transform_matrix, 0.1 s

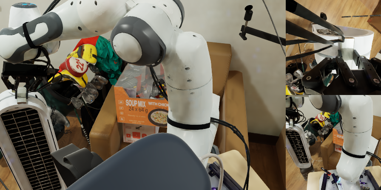R 466 443 365, 1 29 -96, 6 95 29, 31. Camera -429 326 1045, 70 -28 -66, -38 -93 0
matrix: -0.998 0.058 0.011 0.466 0.059 0.954 0.293 0.443 0.006 0.293 -0.956 0.365; gripper: 0.031

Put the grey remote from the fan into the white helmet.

matrix: -0.999 0.049 0.011 0.465 0.050 0.952 0.302 0.437 0.004 0.302 -0.953 0.378; gripper: 0.000
